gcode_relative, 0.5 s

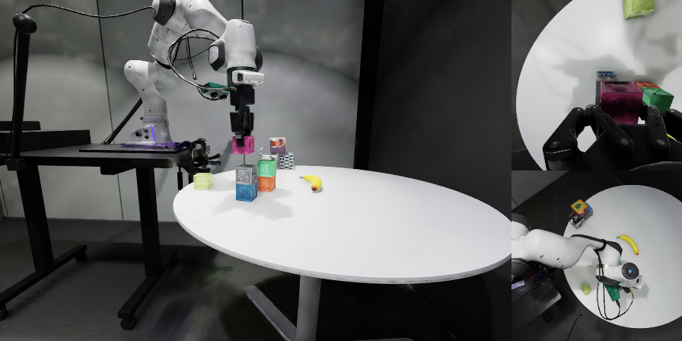R 499 -471 177, 1 0 -100, 26 97 1, 54. Camera 582 -1221 245, -6 98 -20, 100 6 0

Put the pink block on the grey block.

G91 G1 X-0.1 Y0.9 Z-17.1 A0.0 B0.0 C-0.2 S13.5
